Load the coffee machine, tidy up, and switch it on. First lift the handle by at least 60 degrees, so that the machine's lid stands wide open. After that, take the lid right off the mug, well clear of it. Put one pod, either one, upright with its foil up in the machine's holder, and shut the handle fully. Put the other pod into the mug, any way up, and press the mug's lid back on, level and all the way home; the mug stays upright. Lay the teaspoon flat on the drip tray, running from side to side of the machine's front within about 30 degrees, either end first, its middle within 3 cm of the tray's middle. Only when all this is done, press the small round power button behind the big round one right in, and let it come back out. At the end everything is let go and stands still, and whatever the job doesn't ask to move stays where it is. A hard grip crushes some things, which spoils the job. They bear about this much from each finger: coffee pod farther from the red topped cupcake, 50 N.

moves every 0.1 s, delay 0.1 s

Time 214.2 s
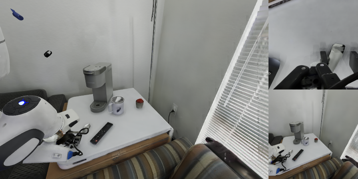C527 R428624341498593537400499497037e426470278

hold
hold
hold
hold
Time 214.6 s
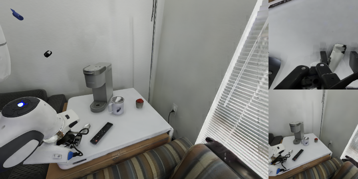C527 R428624341498593537400500496037e426470278

R498498500
R498498500
R498498500
R498498500
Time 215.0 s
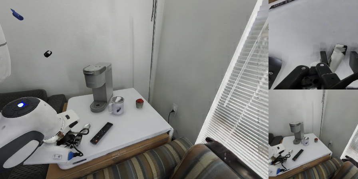C527 R429624341498593538400500496037e426470278

R498499500
R498499500
hold
hold
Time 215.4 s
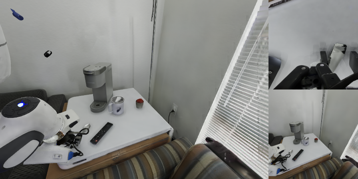C527 R428624341498593538400500496037e427470277

hold
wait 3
R500499500499501500463
R500499500499501500463
R500499500499501500466
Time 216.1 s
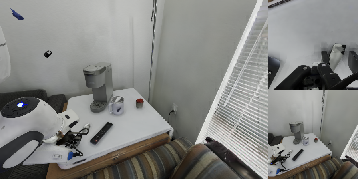C527 R428624341498593538400499496030e427470277

R500499500499501500476
R500500499499500500482
R500500499499500499483
R500500499499500499483
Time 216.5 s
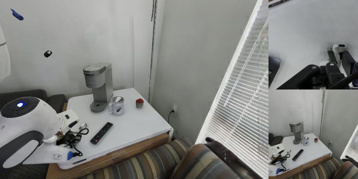C527 R428624341498593538400499496017e426470277

hold
hold
hold
hold
R502487499
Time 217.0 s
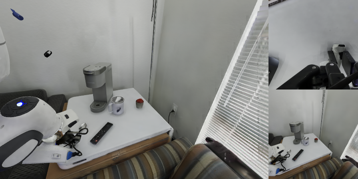C527 R428624341498593538400499497017e426470278

R502474499
R501454503500504500490
R498439507500508501490
R494448513500515501490
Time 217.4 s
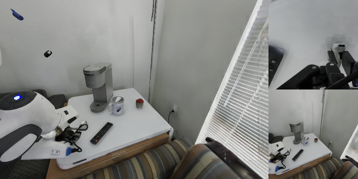C527 R429617342500593538400501499017e422465276

R493463517499521501490
R491482520499525501490
R487494525499526501490
R489501528500527501490
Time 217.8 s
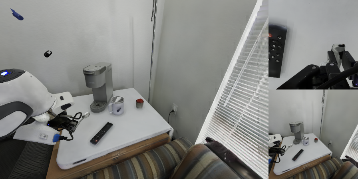C527 R427606347508593537402500520017e409455275

R493503531500527500490
R497504533500527500490
R498505534500527500490
R498507535500527500490
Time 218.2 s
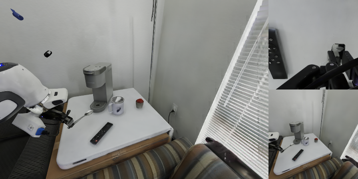C527 R423604354517593533411500546017e393455283

R499510536500527500490
R500513536500527499490
R502515536499527498490
R504515536499527497490
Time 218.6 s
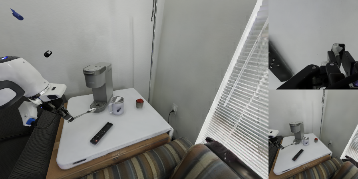C527 R420603363523593527428497570017e373458288

R506515537499527496490
R508514538499526495490
R510514537498526494490
R511514537498526494490
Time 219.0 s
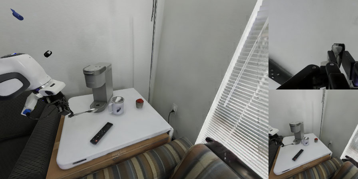C527 R416603371527594519451496587017e353466291

R511514537498527494490
R512515539498526493490
R512515540497526493490
R515516545496521493490
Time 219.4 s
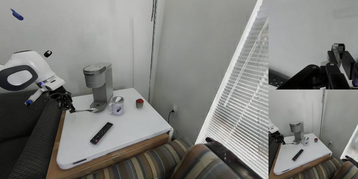C527 R413603380531595511479496598017e341477294

R518517550496516493490
R520518544496510493490
R523521545496506494490
R526523546496503495490
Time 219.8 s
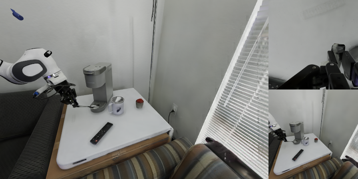C527 R412603393533594505496496600017e339488298

R525523541496501495490
R524524541496500496490
R522525538495499496490
R520526535495499497490
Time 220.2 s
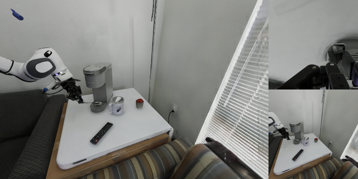C527 R415603404535594504500496600017e345496303

R518526525496498497490
R517530519496498497490
R515533514496499498490
R513532509496499498490
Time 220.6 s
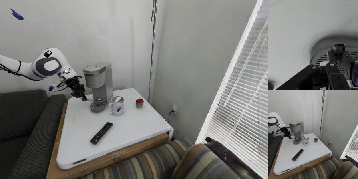C527 R417604412536593503499497600017e350502307

R513533506496499498490
R514533503496498498490
R513533501496498498490
R513533499496499499490
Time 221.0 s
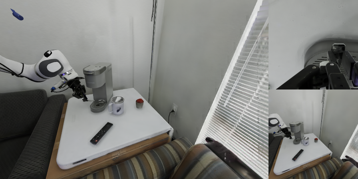C527 R417607415536593503499497600017e352505308

R513533498496499499490
R513533497496499499490
R513531497496499499490
R513528497496499498490
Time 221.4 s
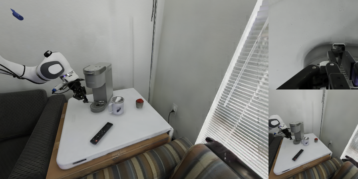C527 R417610415536593503499497600017e353507309

R513525497496499498490
R513523497496499499490
R513523497496499499490
R513522496496499499490
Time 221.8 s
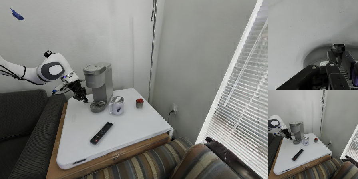C527 R417611415537593503499498600017e354509309

R512520497497499499490
R508514500
R502507502
R498500503
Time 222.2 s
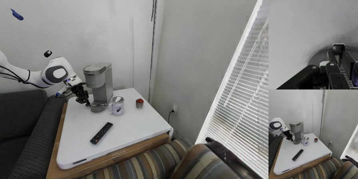C527 R421617414538593500499501600017e357512310

R495498502
R496498500
R498498498
R500498497
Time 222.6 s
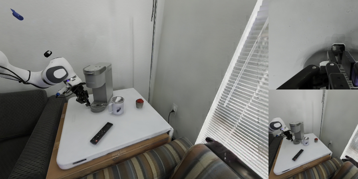C527 R420617415537593500498500600017e357513310

R500498497
R500498497
R500498497
R500498497
R500498497
R500498497500500500520
R500498497500500500520
R500498497500500500520
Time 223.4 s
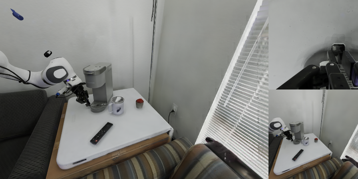C527 R420617415537593500499500600021e357513310

R499498499500500500511
hold
hold
hold
